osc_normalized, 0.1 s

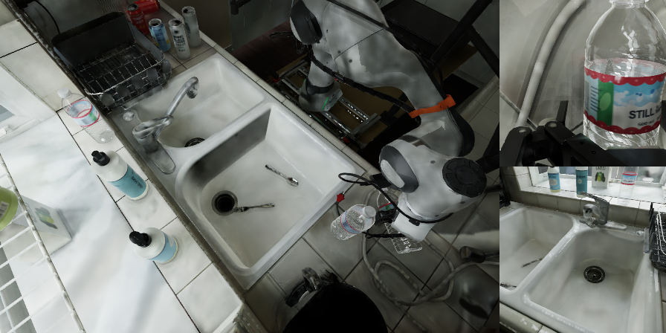R 289 569 23, -16 9 -98, -84 51 18, 86. Camera 737 434 723, -28 -36 -89, -78 62 0

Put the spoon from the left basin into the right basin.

[0.008, -0.012, 0.104, -0.005, -0.007, -0.002, -0.95]
